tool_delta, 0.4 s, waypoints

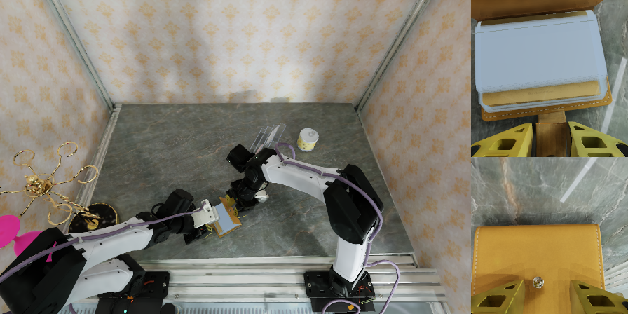R 6 768 313, -39 89 -24, 48 -3 -88, 29. L -76 815 275, 58 78 23, 37 0 -93, 20. Camera 829, 2 83 56, 100 -2 0

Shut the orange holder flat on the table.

R496492515502502500501 L499500500500500500489
